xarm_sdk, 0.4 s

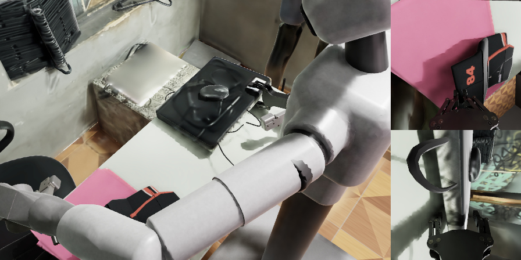R 331 -213 49, 95 3 -32, 32 1 95, 68. L 340 479 81, -14 -35 -93, -34 -86 37, 9. Camera -109 616 1002, 40 -48 -78, -77 -64 0
right.set_servo_cartesian([330.8, -213.5, 48.8, 108.6, 0.3, 91.7])
right.set_gripper_position(796)
left.set_servo_cartesian([340.3, 479.3, 81.2, 158.0, -0.1, -21.6])
left.set_gripper_position(110)

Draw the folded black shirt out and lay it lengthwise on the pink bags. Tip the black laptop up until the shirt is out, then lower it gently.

right.set_servo_cartesian([328.3, -211.0, 42.3, 120.7, 0.0, 91.9])
right.set_gripper_position(847)
left.set_servo_cartesian([378.1, 507.1, 77.5, 165.6, -0.6, -36.4])
left.set_gripper_position(0)
